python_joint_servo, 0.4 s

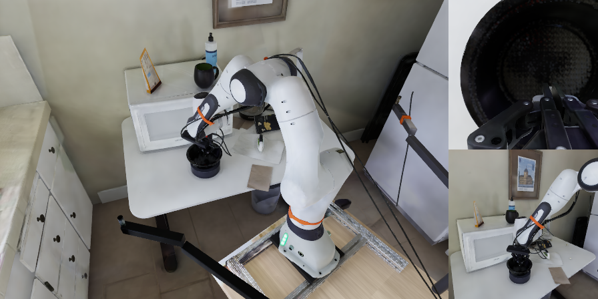R joints 2 37 -1 -113 -2 150 72, 604 19 81, -1 -2 -100, 93 37 -1, 8. Camera -293 542 1059, 60 -42 -68, -58 -82 0
arm.servo_j([0.041, 0.643, -0.009, -1.976, -0.040, 2.623, 1.249])
arm.gripper.move(0.008)

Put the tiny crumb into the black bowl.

arm.servo_j([0.046, 0.661, -0.005, -1.963, -0.015, 2.646, 1.244])
arm.gripper.move(0.000)
